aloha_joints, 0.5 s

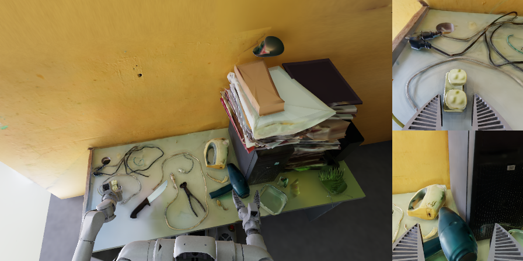R joints -144 3 8 -166 5 -24 6, 354 -252 155, 93 1 -37, 1 -100 -1, 119. L joints 116 43 -40 -131 -90 51 45, 390 502 18, 59 23 -77, 37 -93 0, 54. Camera -102 -7 1374, 57 2 -82, 4 -100 0
[2.018, 0.747, -0.703, -2.291, -1.572, 0.899, 0.787, 0.45, -2.511, 0.055, 0.136, -2.902, 0.085, -0.426, 0.099, 0.99]

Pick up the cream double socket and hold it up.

[2.021, 0.744, -0.709, -2.295, -1.569, 0.900, 0.785, 0.27, -2.511, 0.055, 0.136, -2.902, 0.085, -0.426, 0.099, 0.99]
